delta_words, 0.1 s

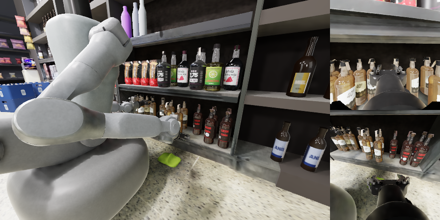R 89 390 688, 27 59 76, 95 -3 -32, 97. L -125 272 1226, 67 -3 75, 75 0 -67, 47. Camera 517, 0 29 96, 100 0 0

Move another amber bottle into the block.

L right 15 down 11 near 9 tipnear 1 tipleft 1 open 1
